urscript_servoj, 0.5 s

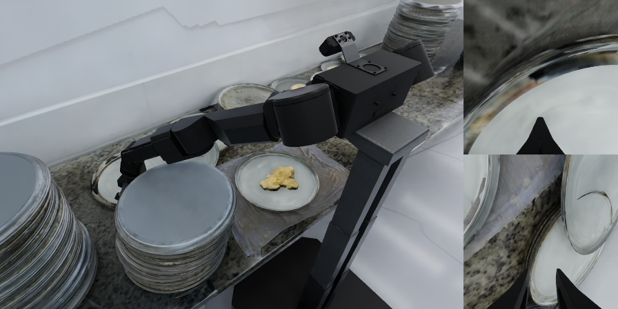R joints -47 21 72 -92 24 51 24, 439 16 136, 43 44 -79, 50 61 62, 25. L joints 60 -20 107 17 -3 51 -4, 504 500 27, 14 13 -98, 79 59 19, 0. Camera -329 640 892, 61 -45 -66, -59 -80 0
servoj([-0.8209, 0.3641, 1.2606, -1.6027, 0.4126, 0.8862, 0.4151]) # right
rq_move(192) # right
servoj([1.0546, -0.3429, 1.8657, 0.2887, -0.0510, 0.8848, -0.0648]) # left
rq_move(255) # left

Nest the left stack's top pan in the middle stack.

servoj([-0.7493, 0.0719, 1.1532, -1.3315, 0.6377, 0.9623, 0.2894]) # right
rq_move(190) # right
servoj([1.0562, -0.3640, 1.9996, 0.2444, -0.1543, 0.8643, -0.0303]) # left
